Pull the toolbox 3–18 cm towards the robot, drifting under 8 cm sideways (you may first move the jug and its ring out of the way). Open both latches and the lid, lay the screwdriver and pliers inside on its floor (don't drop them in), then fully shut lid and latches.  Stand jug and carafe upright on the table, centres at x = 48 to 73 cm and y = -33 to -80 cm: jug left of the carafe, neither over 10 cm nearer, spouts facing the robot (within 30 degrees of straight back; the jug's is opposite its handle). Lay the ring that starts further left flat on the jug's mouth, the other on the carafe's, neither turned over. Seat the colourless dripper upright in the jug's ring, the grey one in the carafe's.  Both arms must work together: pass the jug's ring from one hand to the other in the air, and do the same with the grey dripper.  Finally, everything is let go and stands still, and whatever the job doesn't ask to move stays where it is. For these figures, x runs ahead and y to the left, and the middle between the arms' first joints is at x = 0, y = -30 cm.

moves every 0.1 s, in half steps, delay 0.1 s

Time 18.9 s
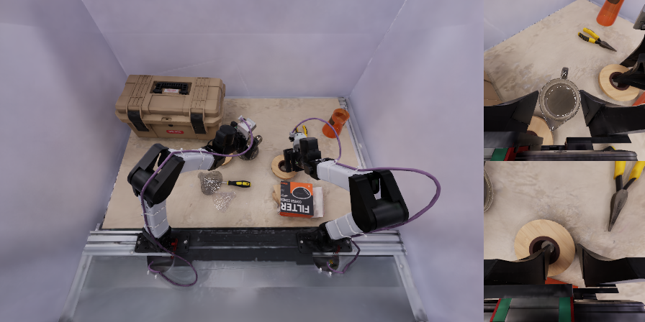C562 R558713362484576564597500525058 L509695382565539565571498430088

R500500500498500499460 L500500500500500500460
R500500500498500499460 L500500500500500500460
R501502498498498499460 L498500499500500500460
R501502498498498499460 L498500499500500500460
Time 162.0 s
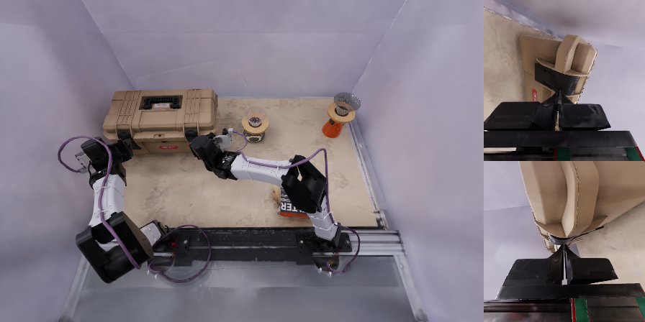C562 R449672368463535586523593472000 L389673364465549580478413544000

R505506504 L495504496
R505504504 L494498498
R509498484 L501496477498500499500
R513492462499506498500 L507496454495502496500
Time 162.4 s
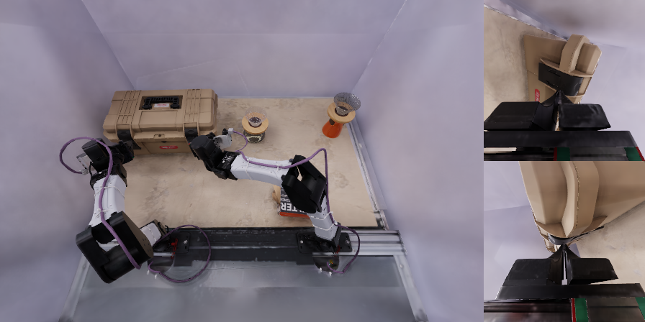C562 R449672368463535586523593472000 L389674363466550579478414545000

R516480432499506498532 L514484427495502496536
R517466403499504498532 L512472410495502496536
R504436382501496504540 L509468415499502498540
R487400377502492515530 L507472427499502498526
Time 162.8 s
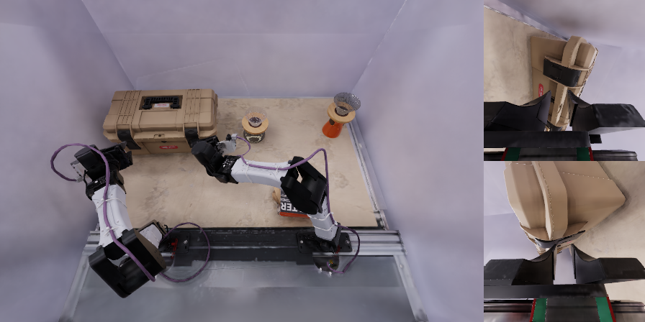C562 R455679365473539588530590468033 L390669353465550579478413544035

R474390386502486521524 L506484452499502498521
R474406405502484521511 L503488468499502498510
R478434429499486516500 L503490484
R480450440498486514500 L500490494
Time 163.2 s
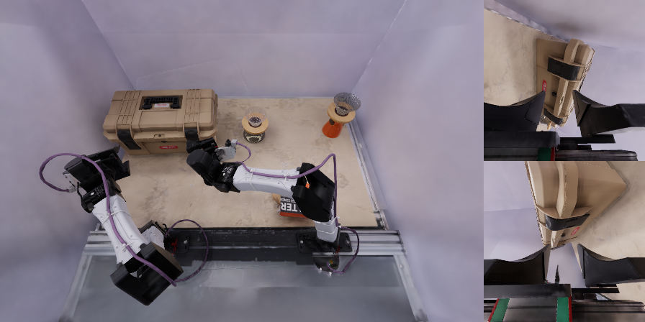C562 R454671356473536589527592471060 L390667345464550579478413544058

R479454444498484514500 L498488499
R477454445498484514500 L498486501
R475452444497484516500 L496484501
R474450446497484516500 L496484501
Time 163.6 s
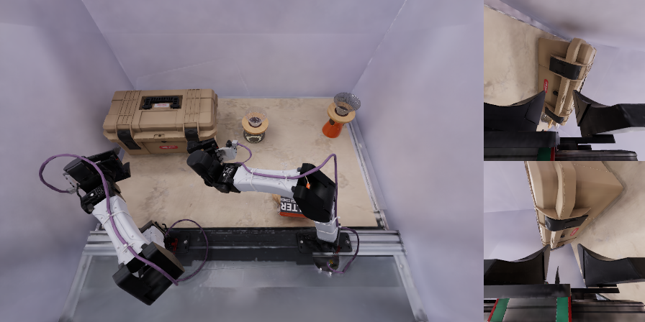C562 R455671355474537589528592471060 L391667344465551579477414545059

R478452449497484516500 L495484503
R482462461498486512500 L495484503
R489480480498490508500 L497484503
R491500495498494501500 L497488503
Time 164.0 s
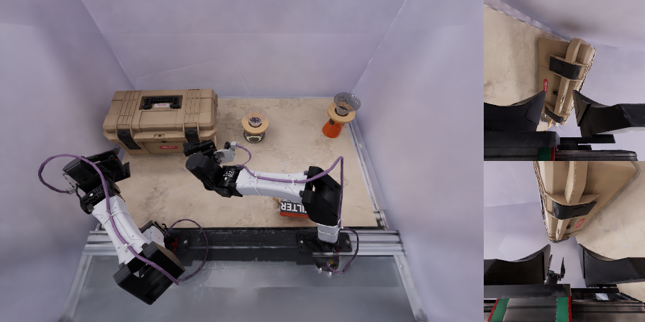C562 R453664349467534588523593472060 L390667344465550579477414545059

R494512500 L498494501
R495514503
R499512504
R499512504
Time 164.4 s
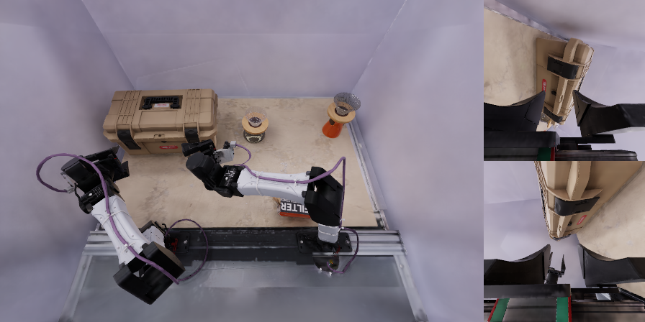C562 R452663348464535587523593472060 L390665344465550579478413544059

R499512504
R499510504
R499510504
R498510501
R498510501
R498508501
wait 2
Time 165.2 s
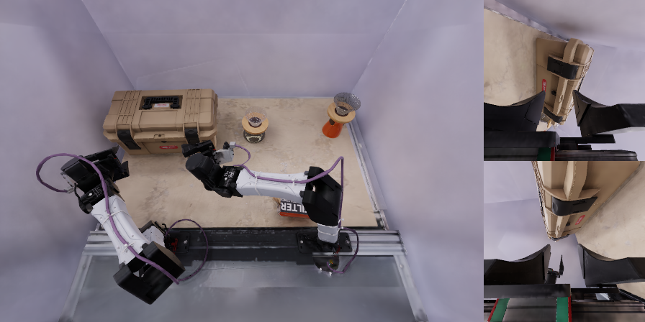C562 R451665348465536586524593471060 L390665344465550579478413544059

R502494501
R502494501
R502494501
R502494501
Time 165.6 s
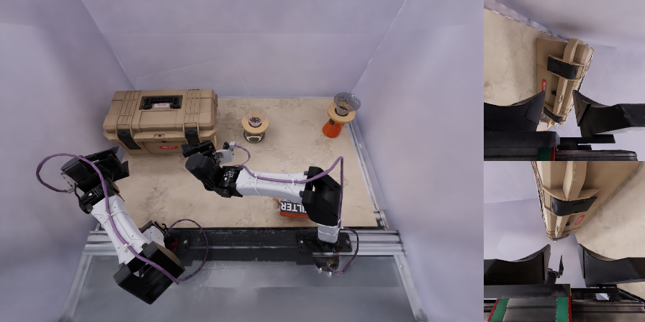C562 R451665348465536586524593471060 L390665344465550579478413544059

R502494501
R502494501
R502496501
R501496502
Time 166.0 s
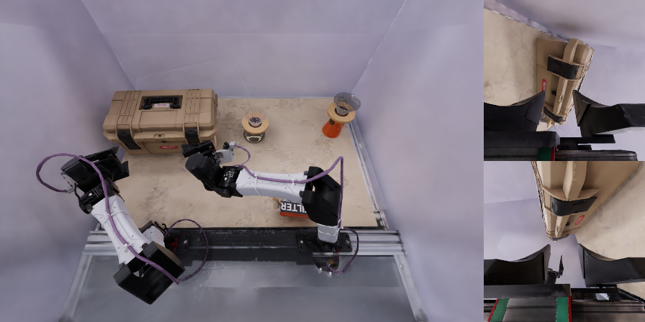C562 R451665348465536586524593471060 L390665344465550579478413544059

R501496502
R500496500
R500496500
R500496500
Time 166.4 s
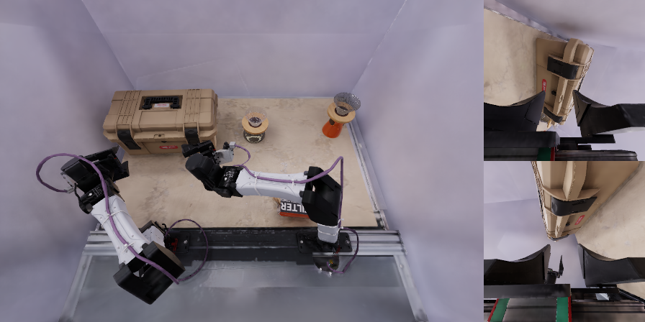C562 R451665348465536586524593471060 L390665344465550579478413544059

R501496502
done
